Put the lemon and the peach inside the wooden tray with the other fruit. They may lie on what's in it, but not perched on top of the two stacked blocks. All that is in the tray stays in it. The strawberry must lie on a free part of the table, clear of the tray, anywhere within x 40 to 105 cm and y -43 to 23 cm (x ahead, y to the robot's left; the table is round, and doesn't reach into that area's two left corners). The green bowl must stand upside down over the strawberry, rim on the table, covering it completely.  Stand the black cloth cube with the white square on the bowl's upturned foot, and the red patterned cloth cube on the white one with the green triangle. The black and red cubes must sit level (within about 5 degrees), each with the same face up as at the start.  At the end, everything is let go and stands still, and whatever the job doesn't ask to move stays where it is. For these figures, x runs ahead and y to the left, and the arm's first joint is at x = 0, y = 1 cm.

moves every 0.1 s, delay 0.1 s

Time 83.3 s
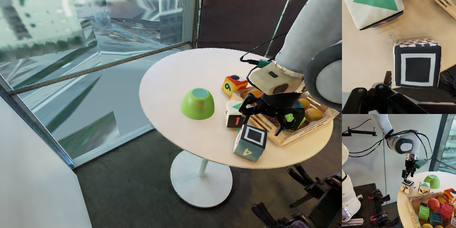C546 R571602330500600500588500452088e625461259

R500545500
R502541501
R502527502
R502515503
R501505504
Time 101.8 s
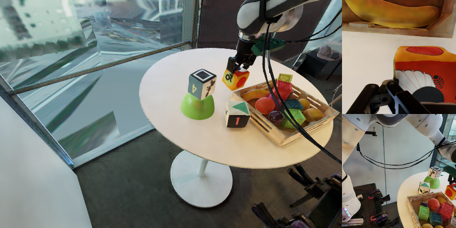C546 R578605412500600500412500453068e611494305

R502495494
R500497495
R500499497
hold
hold
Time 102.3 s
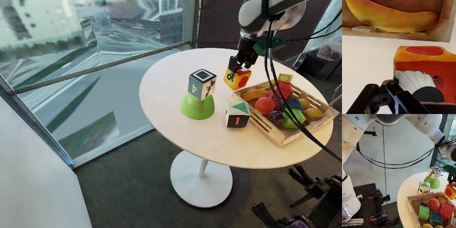C546 R579603411501600500412500453068e611492304

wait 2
R499500502
R499500502
R499500502
R499500502
R499500502
R499500502
R498489497501505501490
R496477491501510501490
R494472477501514501490
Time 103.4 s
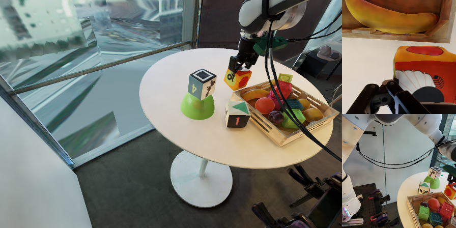C546 R579603411501600500411500455068e611491303

R492472463500517500490
R491476453499517500490
R492482448499517500490
R493487446499517501490
R494489446500517501490
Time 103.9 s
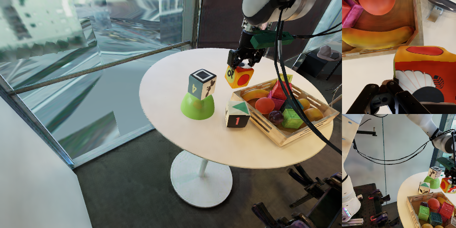C546 R575594400501600500403501474068e611483294

R498493460501512501490
R497493460501511501490
R497492459501513500490
R495491454501515500490
R496492464501511500490
